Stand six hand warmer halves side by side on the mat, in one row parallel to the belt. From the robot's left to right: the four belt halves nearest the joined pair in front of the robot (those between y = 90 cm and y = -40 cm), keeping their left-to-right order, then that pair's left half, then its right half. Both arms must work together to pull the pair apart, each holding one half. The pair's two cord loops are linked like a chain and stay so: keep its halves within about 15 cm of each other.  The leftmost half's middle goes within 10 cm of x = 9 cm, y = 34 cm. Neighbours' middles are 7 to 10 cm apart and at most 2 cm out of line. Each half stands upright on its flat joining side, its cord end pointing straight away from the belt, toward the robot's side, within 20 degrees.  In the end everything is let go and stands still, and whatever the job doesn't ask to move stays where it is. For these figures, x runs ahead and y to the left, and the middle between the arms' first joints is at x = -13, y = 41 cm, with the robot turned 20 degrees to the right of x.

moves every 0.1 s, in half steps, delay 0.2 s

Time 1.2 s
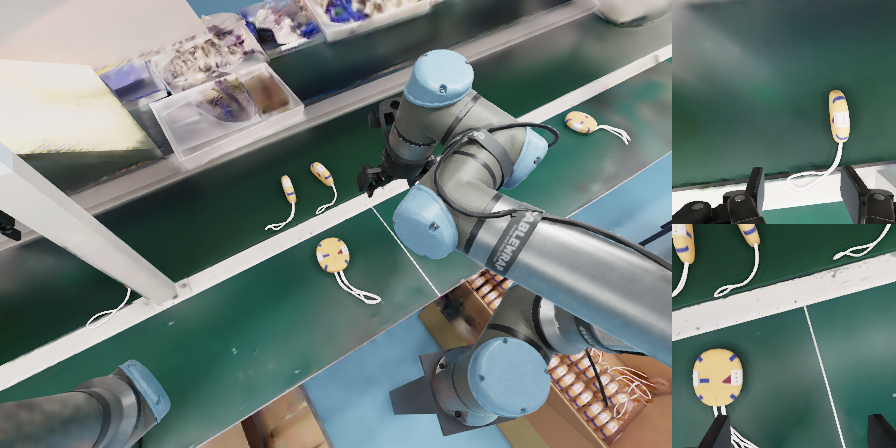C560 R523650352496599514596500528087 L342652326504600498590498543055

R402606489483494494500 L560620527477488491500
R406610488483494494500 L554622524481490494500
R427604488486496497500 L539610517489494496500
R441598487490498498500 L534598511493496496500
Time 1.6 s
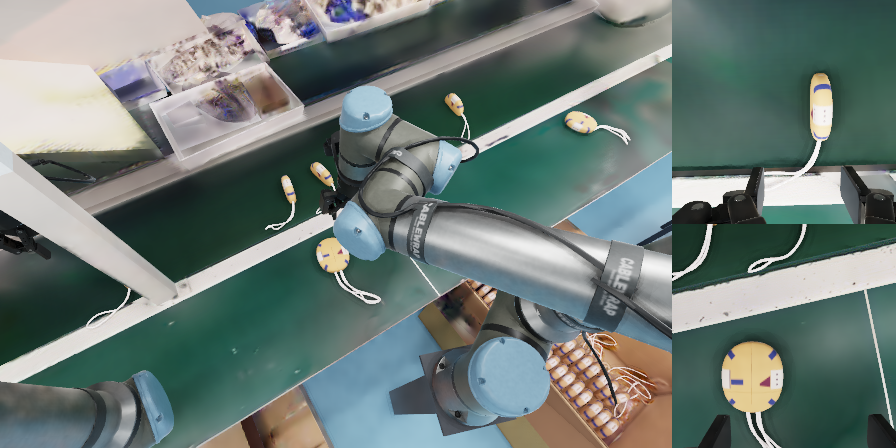C560 R507667350499600504595499531087 L352671330509599486587499550055

R466574489 L521570507
R477558491 L516554503
R493528496 L506526501
R496512499 L502512500
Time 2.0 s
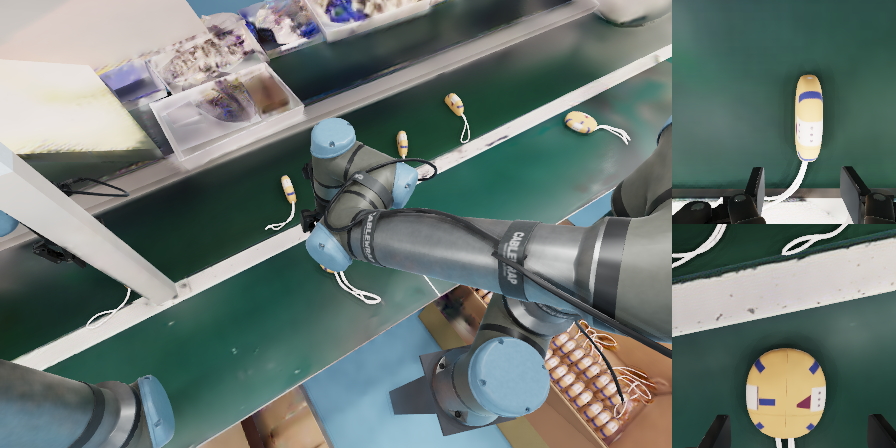C560 R499682348500600500595500532087 L357686332511598483586500551055

hold
hold
R497522505 L502512502498500500500
R493546513500504500500 L505522503
R492570517500506500500 L509538504496502499500
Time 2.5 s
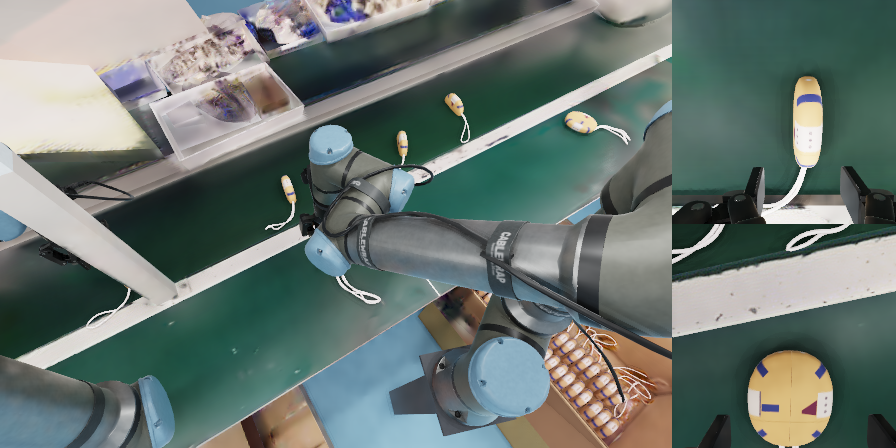C560 R499684348500600500595500532087 L357688332511598482586500551055

R492576519500508500500 L509546504497502497500
R493576513 L510556502
R496572509 L508556502497502497500
R500560498 L508552502
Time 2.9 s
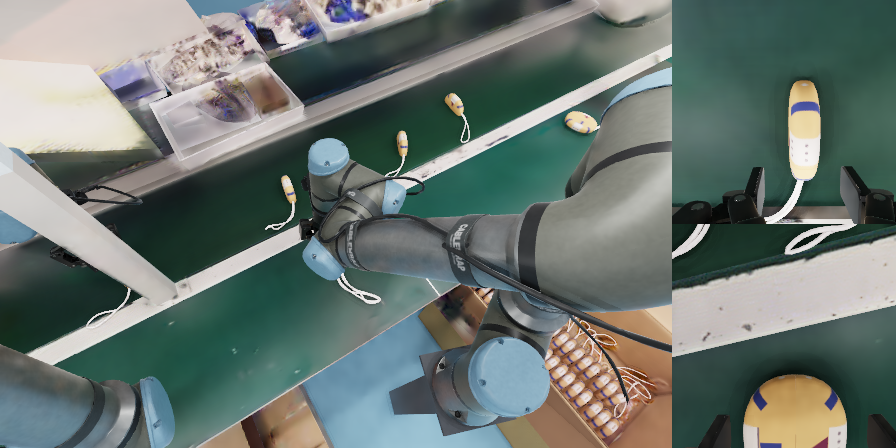C560 R497697351500600500596500528087 L358696333512597480586500550055

R504550491 L504546501
R506528481 L502534500
R507514475 L500528500
R505502475 L500520500
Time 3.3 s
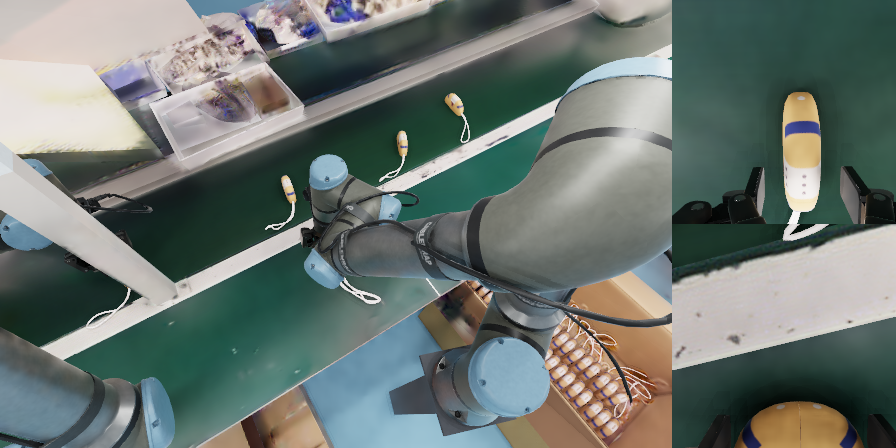C560 R498707349500600500596500528087 L359705333512597479587500550055

R505500477 L500520500
R503500486 L500512498
R501500494 L500506500
R498498500500502500460 L500500500500500500460
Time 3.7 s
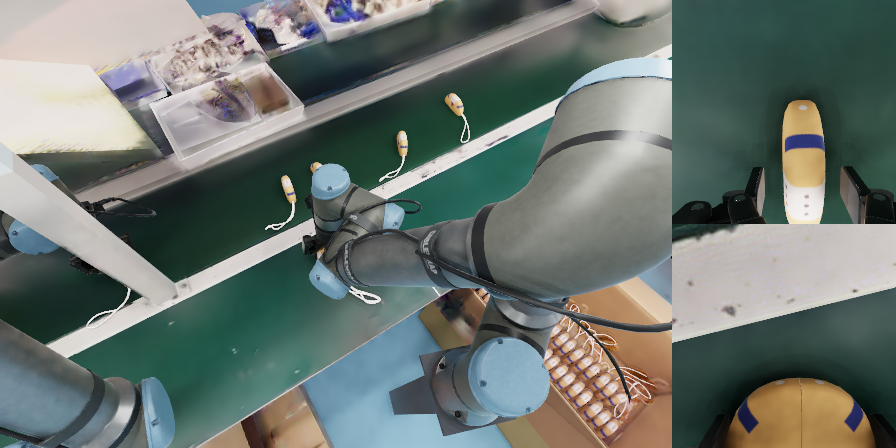C560 R499707346500600500596500528087 L359707333512597479587500550055

R498498500500502500460 L500500500500500500460
R498498500500500500460 L500500500500500500460
R498498502500500500460 L500500500500500500461
R498498502500500500460 L500500500500500500473
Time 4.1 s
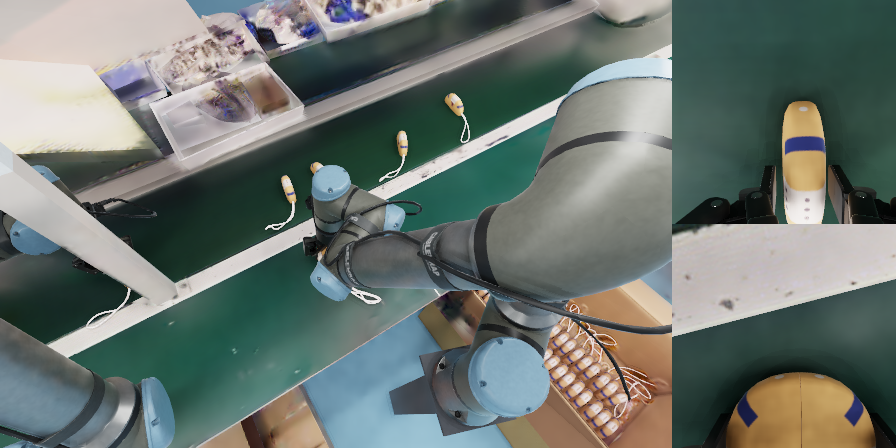C560 R499707346500600500596500528084 L360707333512597479587500550027

R500500500500500500460 L500500500500500500473
L500500500500500500473
hold
hold
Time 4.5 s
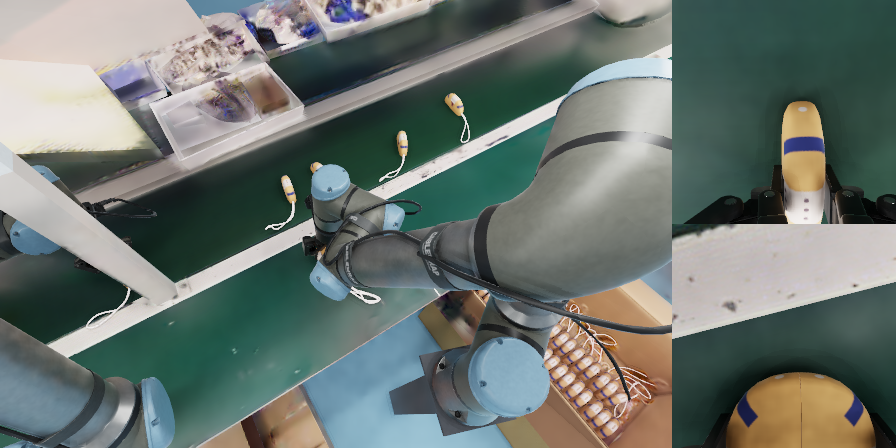C560 R499707346500600500596500528084 L360707333512597479587500550027

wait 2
R500484500 L498476500
R500470500 L498454500
R500446500 L483414492
R504434501 L471396484
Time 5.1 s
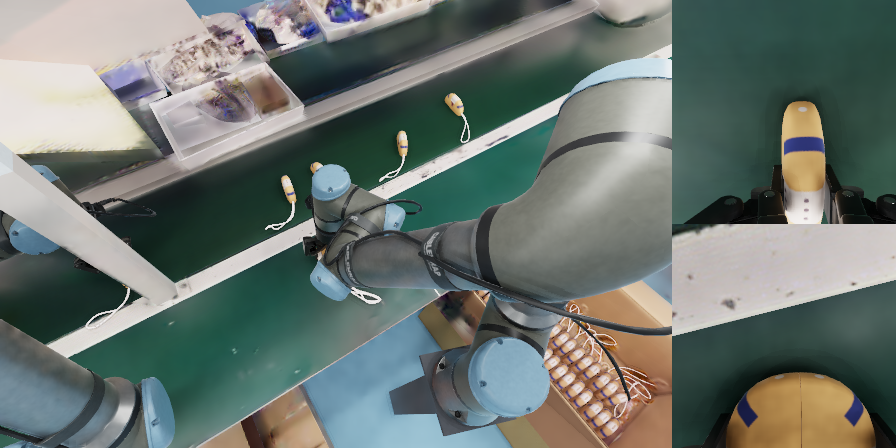C560 R499705346500600500596500528084 L360704333513597479587500550027

R516416503 L461382455503494503490
R527408506502496500490 L461384432503490505490
R549408508502494500490 L477400397507484508490
R563414511500490500490 L493418382509480508490
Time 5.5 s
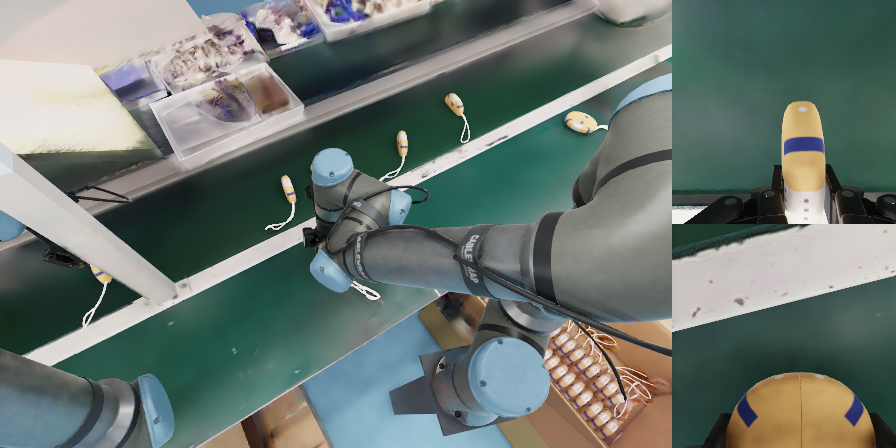C560 R502689346500600500596500529084 L353682323512597481585500553027

R581428513500490500490 L514438368510476508490
R587436514500488502490 L522446370510474508490
R595446514500488500490 L547460377510474510490
R597450515500486500490 L565470389512474511490
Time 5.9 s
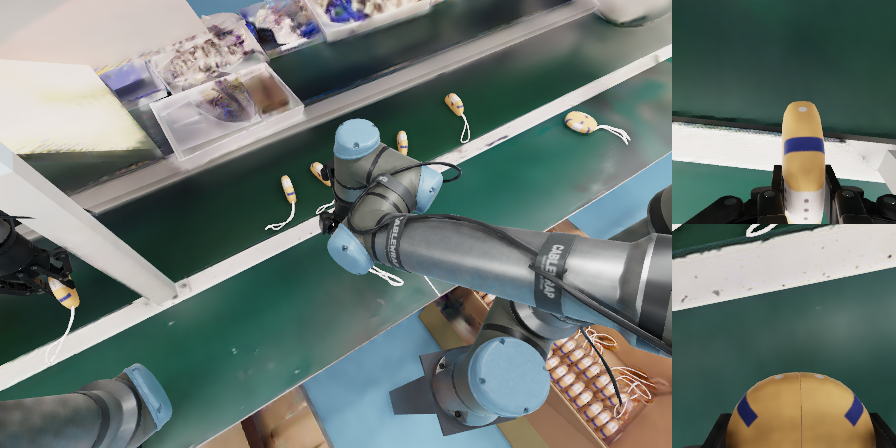C560 R517676348500600500593500536084 L355671300509599488576501565027

R595450514500486500490 L587484408512474511490
R597450515500488500490 L597492420510476508490
R591452513500488500490 L604498434509478508490
R587454514500488500490 L607498439509480508490
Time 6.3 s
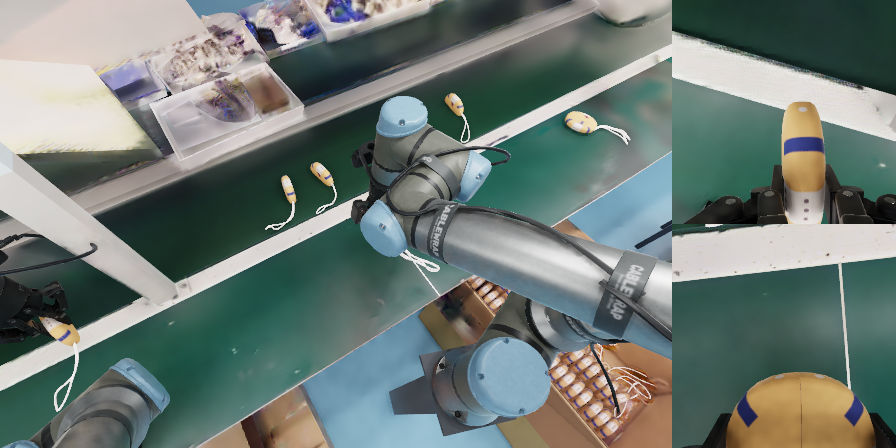C560 R532668350500600500590500543084 L369668285504600495566501575027

R571460513500490500490 L610500452507484506490
R561468511500492500490 L613500459505490503490
R543476507 L613502471
R536482506500496500490 L611500479502496502490
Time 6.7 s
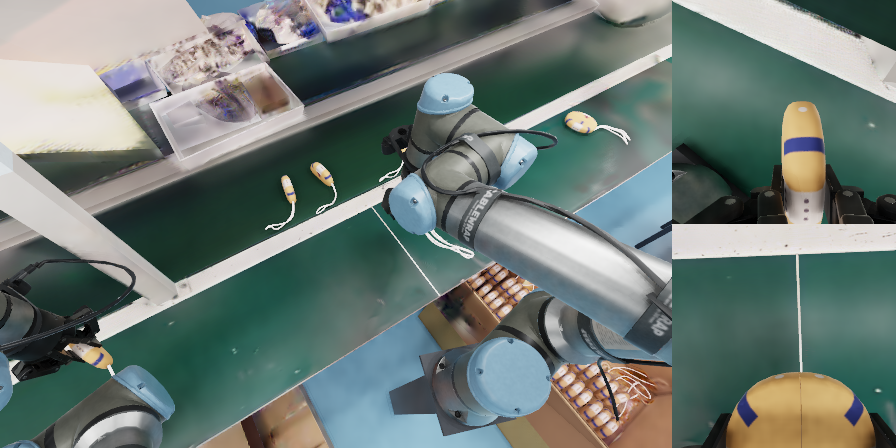C560 R547660353500600500587500549084 L391667274501600500557500582027

R518490504 L616504492500500500490
R510496502 L621506499498504500490
L626512515495512495490
L628516525493516494490
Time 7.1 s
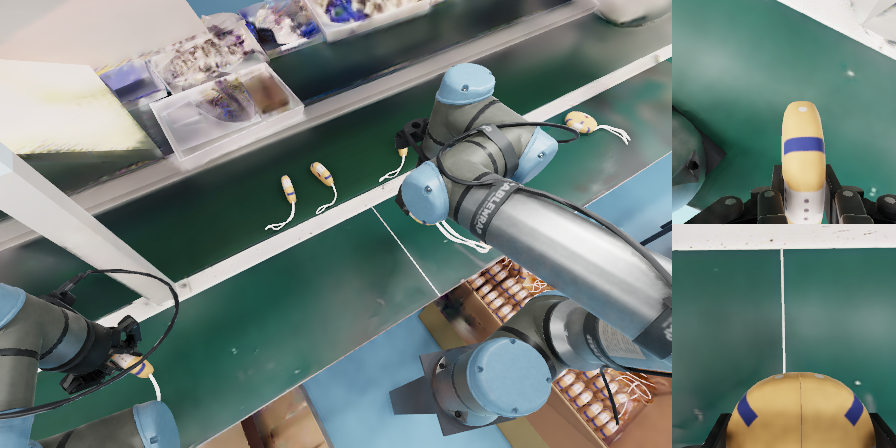C560 R550658353500600500587500550084 L410668272500600500557500582027

L632524543490522490490
L634528551488528489490
L635532559488530487490
L633532559488532489490
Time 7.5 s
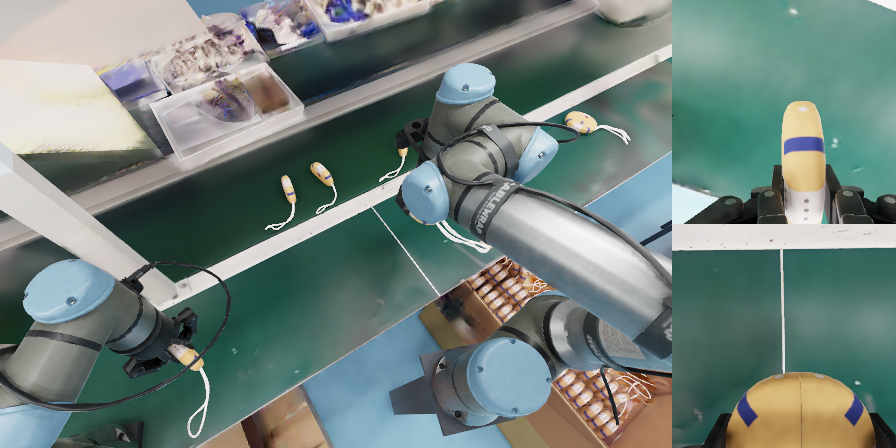C560 R551658353500600500587500550084 L433672279505600494568501574027

L631534559488530489490
L627536558488530489490
L611552554490524490490
L595566553491520492490
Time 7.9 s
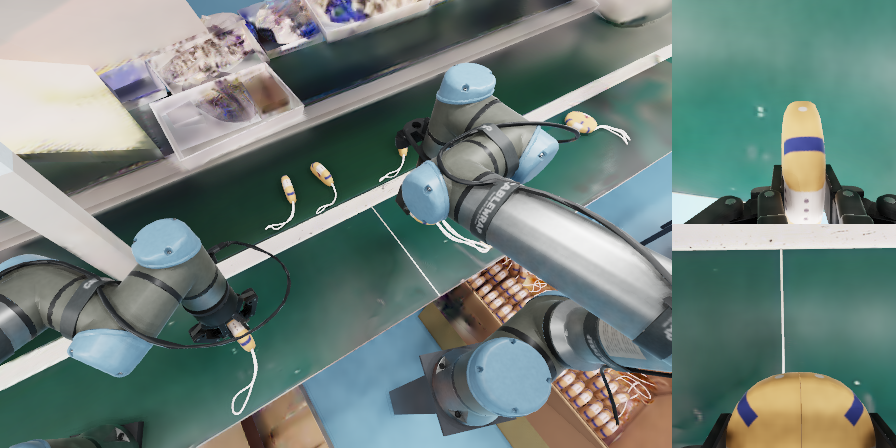C560 R551658353500600500587500550084 L460679291510598483582501557027

L566580545495514495490
L549584539497510497490
L527570526
L519556518
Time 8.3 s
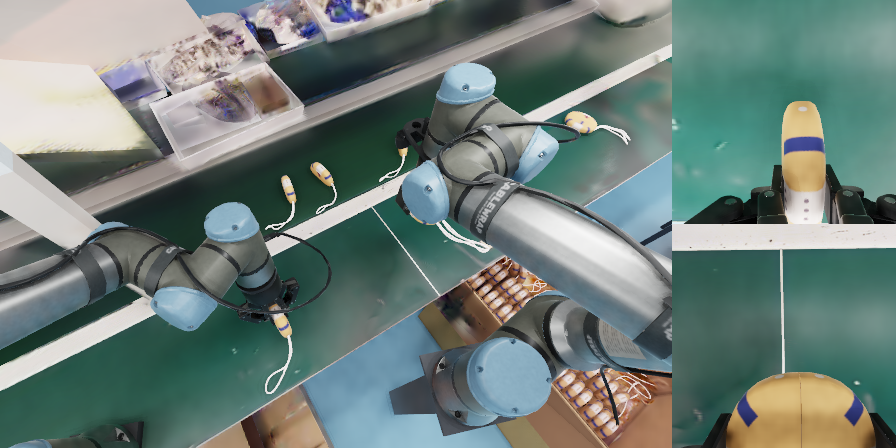C560 R551658353500600500587500550084 L471691298512597479586500550027

L509526508
L503512503
hold
hold
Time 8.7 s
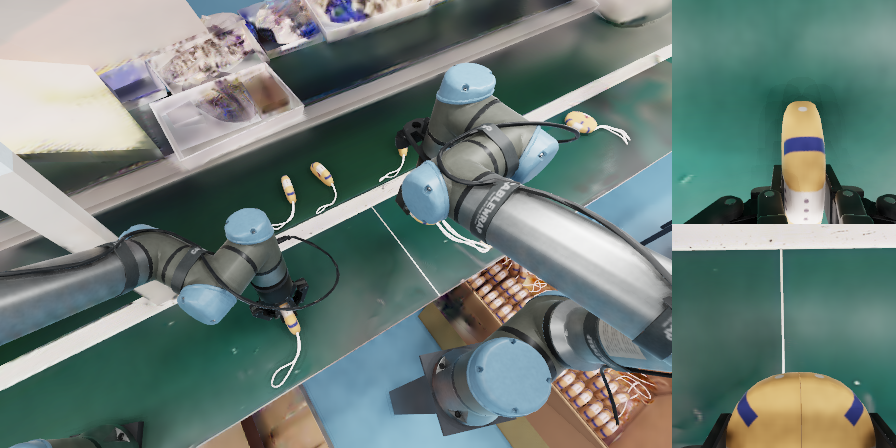C560 R551658353500600500587500550084 L473698301512597479587501550027

hold
L502510502
L502520502
L500526502
L500524500
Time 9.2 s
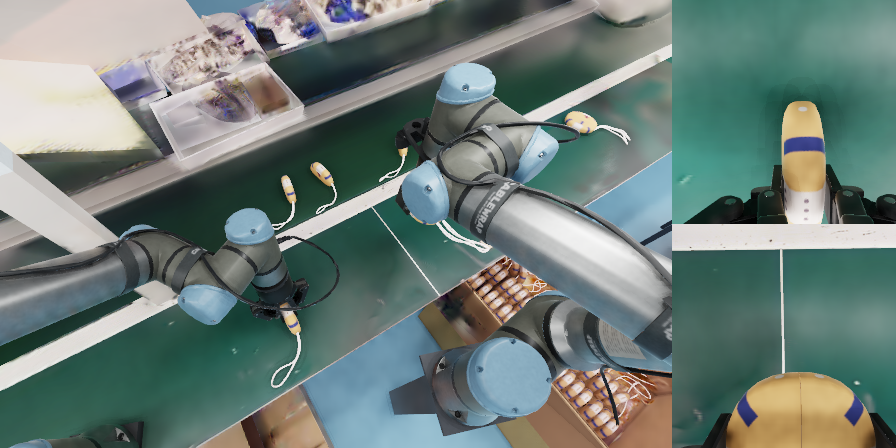C560 R551658353500600500587500550084 L474700301512597479587500550027

L500516500
L500508500
L500500500500500500524
L500500500500500500524
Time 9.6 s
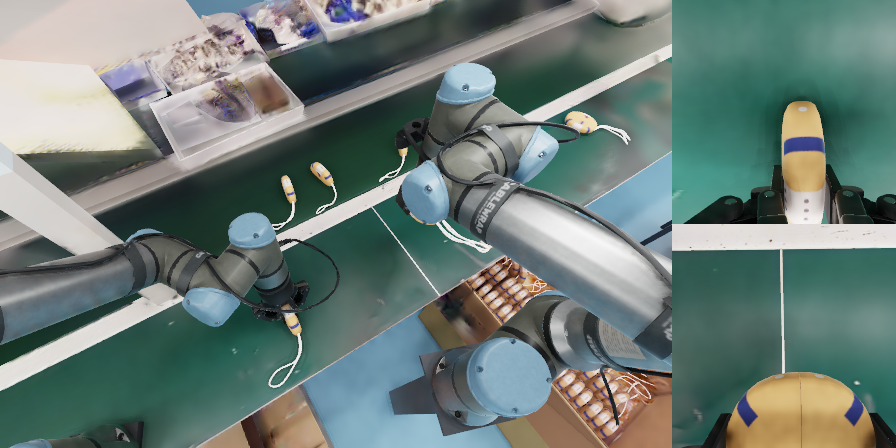C560 R551658353500600500587500550084 L474703301512597479587500550027

L500500500500500500524
L500500500500500500517
hold
hold
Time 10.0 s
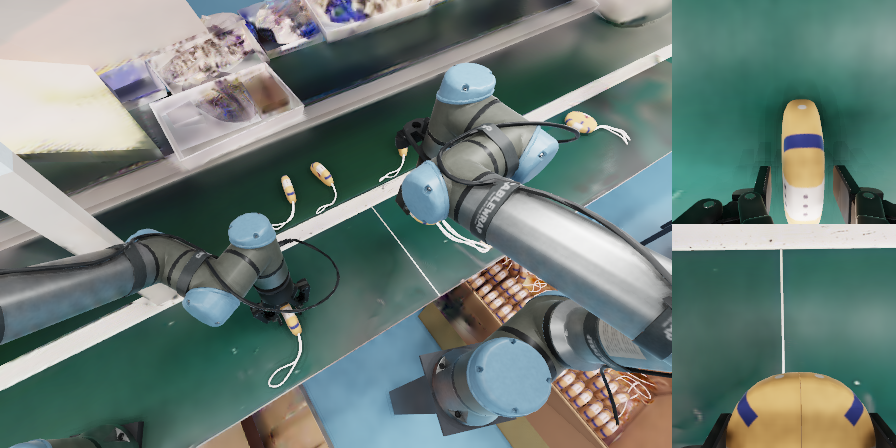C560 R551658353500600500587500550084 L474703301512597479587500550051

hold
L500478500
L500456500
L505416503505498497500
L511396504508496493500
